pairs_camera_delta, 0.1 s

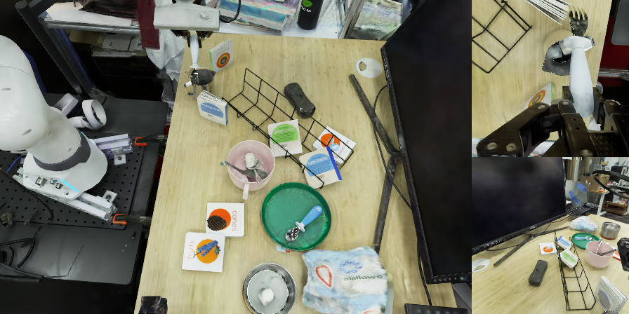R -109 -305 800, -2 35 94, -100 -4 -1, 24. Camera 797, 0 -46 -89

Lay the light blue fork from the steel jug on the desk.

position x=-18 y=+90 z=-31 rotation rx=-13.8 ry=+1.0 rz=+2.9 grip=-23
